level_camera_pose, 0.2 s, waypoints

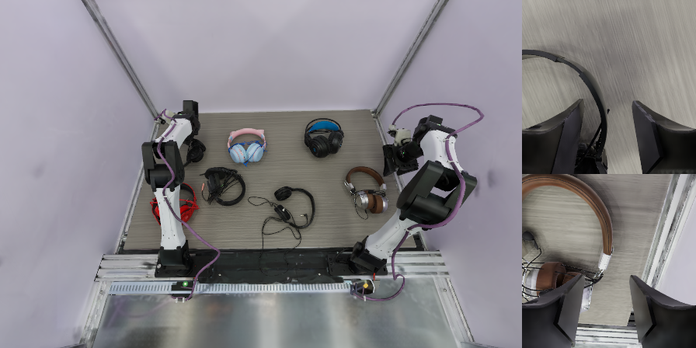R 488 742 439, -3 97 26, 100 1 8, 50. L -377 801 683, -63 67 40, 31 -25 92, 50. Camera 855, -2 86 51, 100 2 0
R622685360497597526600501508050 L406700421437567540531475592050

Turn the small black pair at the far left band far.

R622685360497597526600501508049 L405700421436566540530474592050
